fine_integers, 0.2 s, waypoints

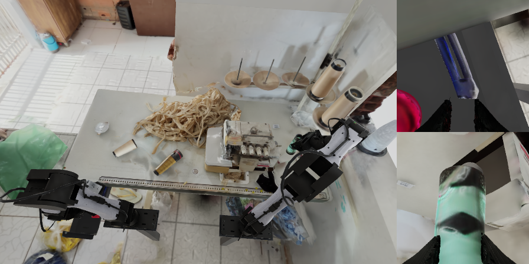R 312 -416 160, 39 42 -82, -71 70 2, 28. L 82 412 -74, 48 -17 -86, -33 -94 0, 22. Camera -138 -25 926, 53 1 -85, 7 -100 3
31180,-41626,15988,-9875,23648,3343,2797,8228,41220,-7409,29044,-5001,8002,2205

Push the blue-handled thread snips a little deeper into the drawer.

31198,-41568,15989,-9821,23675,3353,0,8178,40745,-7722,29102,-4700,7856,2156
